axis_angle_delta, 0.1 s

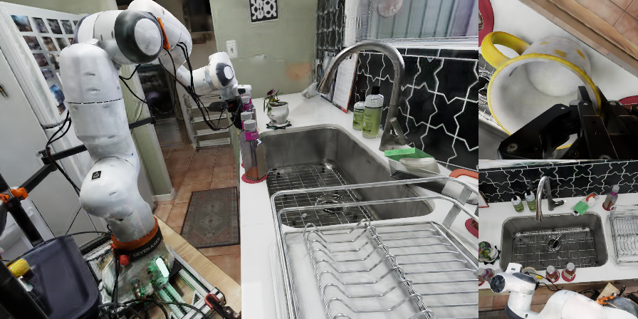R 570 98 313, 9 -18 -98, 27 95 -15, 9. Camera -119 -617 675, 60 67 -44, 70 -71 -13

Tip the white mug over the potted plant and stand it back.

position: -0.1 0.0 1.0; rotation: -0.63 0.66 -0.40 0.3; gripper: 0.0
